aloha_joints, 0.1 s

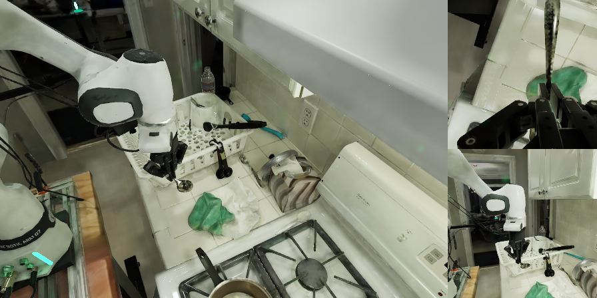R joints -9 -20 0 -158 -1 139 61, 372 -53 174, 0 0 -100, 93 38 0, 6. Camera 291 -523 712, 34 64 -69, 88 -47 0
[-0.150, -0.353, 0.006, -2.760, -0.020, 2.421, 1.071, 0.07]

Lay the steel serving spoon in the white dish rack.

[-0.116, -0.317, 0.066, -2.711, 0.013, 2.396, 1.184, 0.00]
